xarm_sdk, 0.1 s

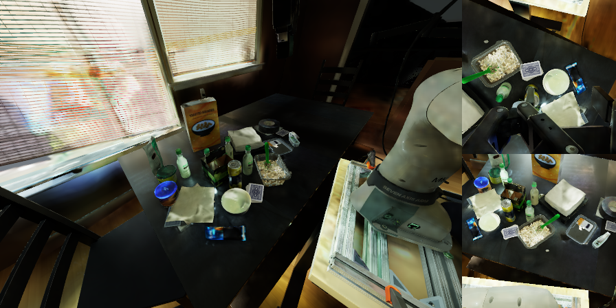R 328 129 524, -13 1 -99, -20 98 4, 65. Camera 201 494 551, 49 -62 -61, -81 -59 -5
arm.set_servo_cartesian([327.7, 128.8, 524.1, 177.8, -7.3, -168.0])
arm.set_gripper_position(635)

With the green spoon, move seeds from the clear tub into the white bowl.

arm.set_servo_cartesian([347.5, 88.8, 484.6, 176.6, -9.2, -176.3])
arm.set_gripper_position(431)
